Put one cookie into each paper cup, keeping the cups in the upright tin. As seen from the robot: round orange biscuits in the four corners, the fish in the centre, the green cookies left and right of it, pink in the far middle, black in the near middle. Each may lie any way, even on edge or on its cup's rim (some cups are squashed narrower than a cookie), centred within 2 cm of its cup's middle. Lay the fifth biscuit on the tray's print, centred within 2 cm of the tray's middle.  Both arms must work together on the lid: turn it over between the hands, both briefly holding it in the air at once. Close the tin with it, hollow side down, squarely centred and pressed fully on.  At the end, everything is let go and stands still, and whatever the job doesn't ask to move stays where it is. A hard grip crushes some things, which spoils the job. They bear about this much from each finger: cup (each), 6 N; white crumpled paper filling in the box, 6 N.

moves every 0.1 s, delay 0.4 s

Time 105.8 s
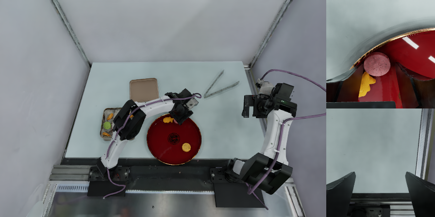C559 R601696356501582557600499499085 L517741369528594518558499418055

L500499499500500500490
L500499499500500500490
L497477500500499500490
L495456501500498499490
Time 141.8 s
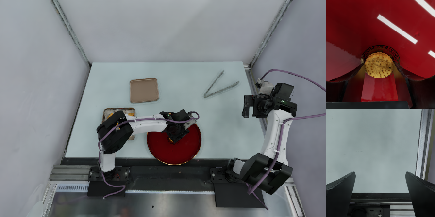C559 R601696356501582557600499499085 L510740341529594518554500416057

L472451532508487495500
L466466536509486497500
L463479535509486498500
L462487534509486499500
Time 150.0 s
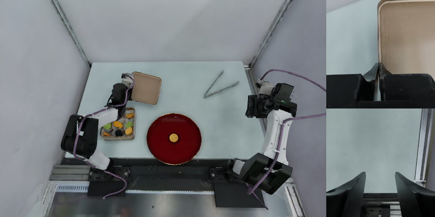C559 R601696356501582557600499499050 L445710407509532594595527482002

R457480510512481510500 L528444493527520510499
R457479511513478511500 L529442492528521510499
R459478512515477511500 L530441491529522510499
R460478512516476511500 L529441490529522510499
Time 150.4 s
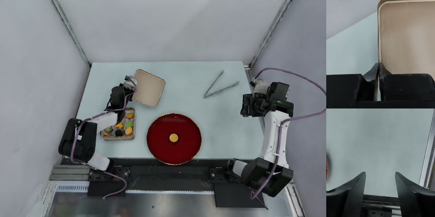C559 R590692359488578562599504514050 L449704405522520595587540471002

R460477512516475510500 L529442489529522511499
R459477511516475510500 L529442488530522511499
R460478509516475510500 L529443486530522511499
R461479509516475511500 L528445484529522511499
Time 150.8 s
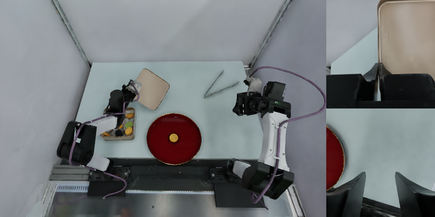C559 R581689361472571565595511529050 L455699402535510593578552465002

R462479509516474511500 L527446483529522512499
R461481508516474511500 L527446482529522512499
R461483508515474512500 L527446480529522512499
R461483508515474512500 L527446480529522512499
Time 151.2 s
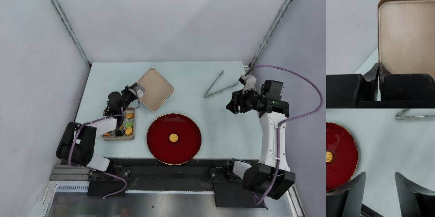C559 R570683364451558565585513552050 L462691400554498584562568462002

R460483507515474512500 L526444480529521511499
R460484506514474512500 L525441481529521511499
R459483505514474512500 L525438481530520511499
R458483505514474512500 L525437480530520511499
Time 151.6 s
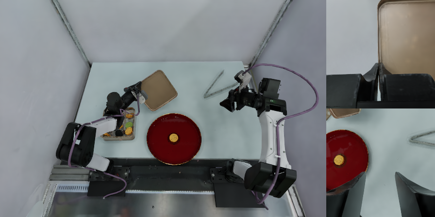C559 R562678366435546561572512568050 L469686396568493573548580463002

R455483506514474512500 L526440478529520512499
R453483507514475512500 L528445476527520512499
R451487508512478510500 L530448475524519512499
R450491509509482509500 L530450475522517511499
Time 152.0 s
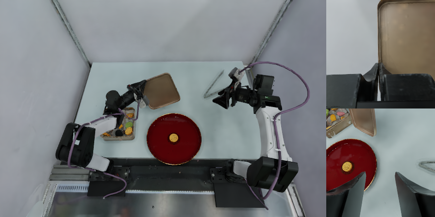C559 R551674368419533549555509583050 L476677392581488557533590472002

R455495508507486508500 L529454475519516510499
R459499509504492506500 L520464480514511506499
R465501509502496504500 L510475485509507504499
R469502510501499503500 L504482490506504502499
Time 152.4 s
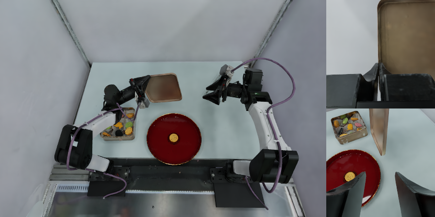C559 R537671371408521534535501594050 L482666389590488541519597487002

R475504511 L502482492505503501499
R483506511 L502479492506502500499
R487507510498503500500 L501477492506502499499
R489507509498503500500 L501478493506502499499
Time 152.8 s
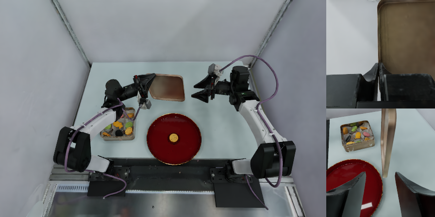C559 R524670373405515526526498597050 L487663386594491532513599492002

R489507508 L501484494505502499499
R489507507 L501493497
R489506507 L501502500
R489506507 L501503501
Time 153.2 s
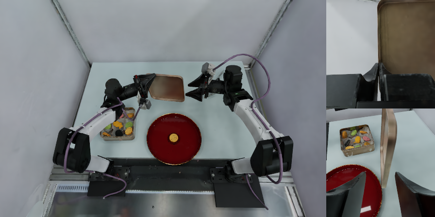C559 R520670375405514527527498596050 L487659384594489531513599495002

R490505506 L500503502
R494504506 L500503502
R496503505 L500503502
R498502505 L500503502
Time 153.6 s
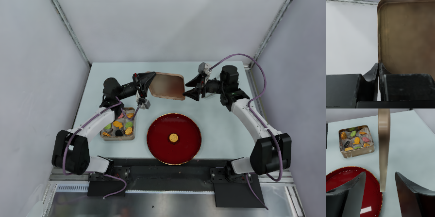C559 R517671375405514527527499596050 L487657383595488529513599498002

R498502504 L500503502
R498502504 L500503502
R498503504 L500503502
R498502503 L500503502
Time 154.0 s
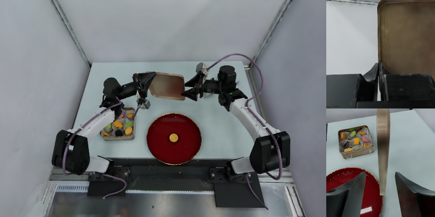C559 R516672376405515527527499596050 L487657383595488529513599498002

R499501502
hold
hold
hold
hold
